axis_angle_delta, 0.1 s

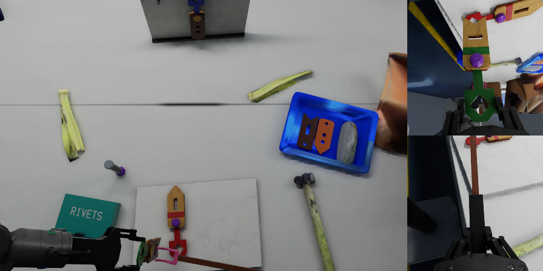R 324 -266 147, 14 78 -61, 99 -17 0, 22. L 394 158 248, -9 -71 -70, 99 -12 0, 47. Camera 451 8 864, 30 3 -95, 2 -100 -2

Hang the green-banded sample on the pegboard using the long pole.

right position: 0.0 0.0 0.0; rotation: 0.39 -0.24 0.89 0.1; gripper: 0.0
left position: 0.0 -0.2 0.2; rotation: -0.25 -0.54 -0.80 0.3; gripper: 0.2
